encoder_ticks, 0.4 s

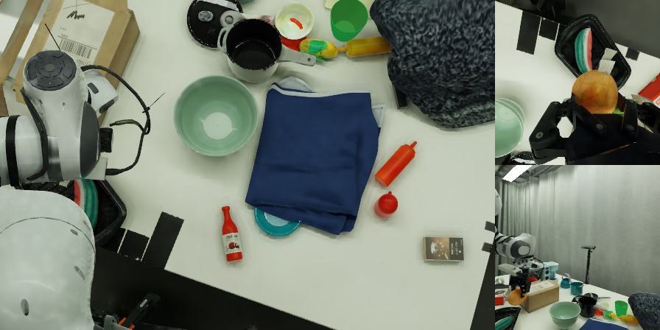R joints -3 8 34 -130 6 133 10, 427 286 140, -13 10 -99, -27 95 14, 74. Camera 265 -114 1322, 20 8 -98, 35 -94 0
2015,2135,2429,568,2118,3561,2165,74

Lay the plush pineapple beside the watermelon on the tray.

2034,2114,2466,500,2190,3645,2094,34
